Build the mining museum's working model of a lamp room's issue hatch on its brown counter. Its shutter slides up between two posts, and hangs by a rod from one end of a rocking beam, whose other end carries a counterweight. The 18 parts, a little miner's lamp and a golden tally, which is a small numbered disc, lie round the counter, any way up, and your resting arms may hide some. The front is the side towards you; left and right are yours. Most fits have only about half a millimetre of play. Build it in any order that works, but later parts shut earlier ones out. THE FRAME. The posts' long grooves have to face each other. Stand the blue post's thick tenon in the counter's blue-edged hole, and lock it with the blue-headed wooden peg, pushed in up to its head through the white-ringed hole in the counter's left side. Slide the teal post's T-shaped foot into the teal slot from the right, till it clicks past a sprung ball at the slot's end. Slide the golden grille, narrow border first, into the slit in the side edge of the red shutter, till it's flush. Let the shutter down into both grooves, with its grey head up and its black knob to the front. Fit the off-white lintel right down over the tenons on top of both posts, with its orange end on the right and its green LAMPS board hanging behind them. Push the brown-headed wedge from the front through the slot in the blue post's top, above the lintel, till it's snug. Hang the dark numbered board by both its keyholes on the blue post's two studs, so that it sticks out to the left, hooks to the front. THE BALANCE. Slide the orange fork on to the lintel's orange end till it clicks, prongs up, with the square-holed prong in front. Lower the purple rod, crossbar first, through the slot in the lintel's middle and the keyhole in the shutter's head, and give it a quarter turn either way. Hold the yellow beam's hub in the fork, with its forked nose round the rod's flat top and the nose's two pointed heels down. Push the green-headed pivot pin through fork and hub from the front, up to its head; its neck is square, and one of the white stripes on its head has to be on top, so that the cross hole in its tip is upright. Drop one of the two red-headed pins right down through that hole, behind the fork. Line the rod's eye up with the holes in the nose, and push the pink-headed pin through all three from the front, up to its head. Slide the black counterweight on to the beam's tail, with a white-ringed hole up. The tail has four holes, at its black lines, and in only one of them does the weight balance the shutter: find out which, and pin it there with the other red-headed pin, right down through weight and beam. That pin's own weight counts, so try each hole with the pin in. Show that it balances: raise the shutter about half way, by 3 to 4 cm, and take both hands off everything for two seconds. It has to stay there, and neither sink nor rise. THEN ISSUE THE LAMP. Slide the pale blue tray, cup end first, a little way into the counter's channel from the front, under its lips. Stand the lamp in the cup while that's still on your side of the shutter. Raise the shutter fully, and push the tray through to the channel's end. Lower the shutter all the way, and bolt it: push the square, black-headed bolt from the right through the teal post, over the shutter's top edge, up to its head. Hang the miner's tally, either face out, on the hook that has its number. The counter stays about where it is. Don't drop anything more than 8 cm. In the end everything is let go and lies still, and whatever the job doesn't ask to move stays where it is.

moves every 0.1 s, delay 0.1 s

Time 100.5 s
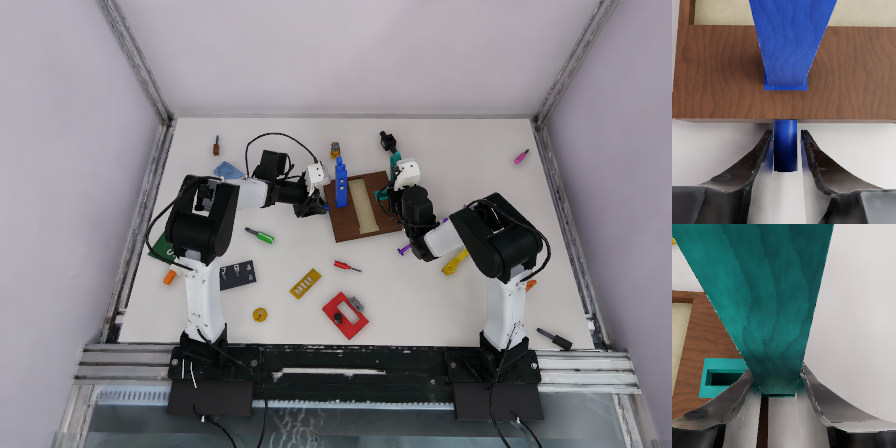C561 R534730410481524595597490522024 L489737399585550516521496402017

R499504500498500505490 L504497501502502499490
R498504500498500507490 L504497501502502499490
R497503500498500508490 L504497501502502499490
R497503499498500508490 L504497501502502499490
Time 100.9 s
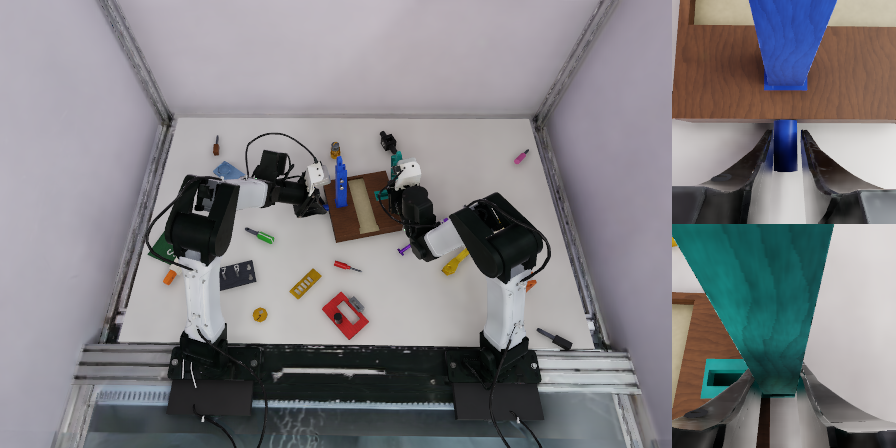C561 R534730410481524595597493521024 L489737399585550516521496402017

R496503499498499509490 L504497501
R493503498498498507490 L504497501502502499490
R490502497499498506490 L504497501502502499490
R488502497499497504490 L504497502502502499490
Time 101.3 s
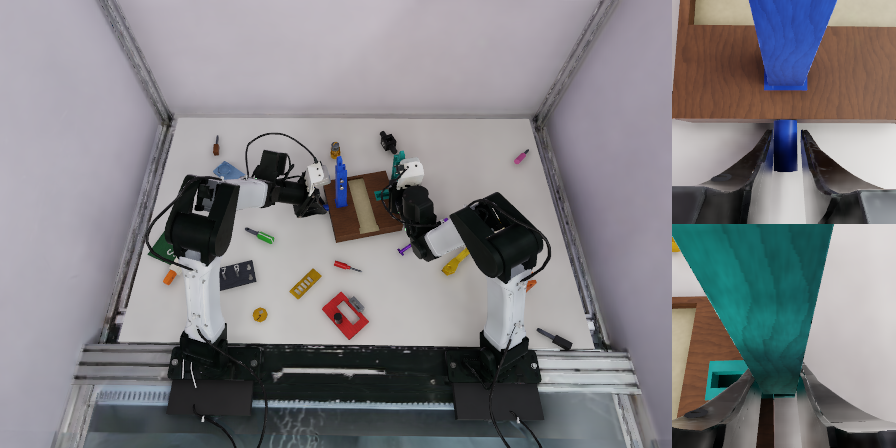C561 R534730410481524595598499520024 L489737399585550516521496402017

R488502497499498503490 L504497501502502499490
R486502497500498503490 L504497501502502499490
R488502497500498502490 L504497501502502499490
R489502497500498502490 L504497501
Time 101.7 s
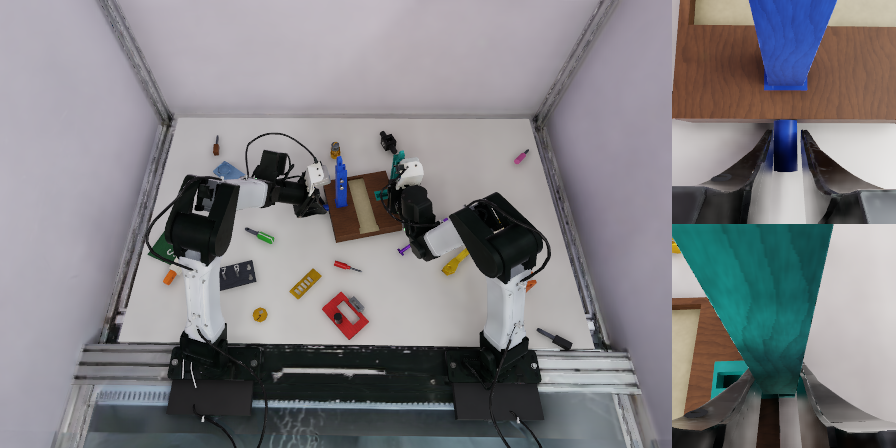C561 R533730410481524595598500519024 L489737399585550516521496402017

R489502497500497502490 L504497501502502499490
R489502497500497502490 L504497501
R489502497500497502490 L504497501502502499490
R489502497500497502490 L504497501502502499490
R490502497500497502490 L504497502502502499490
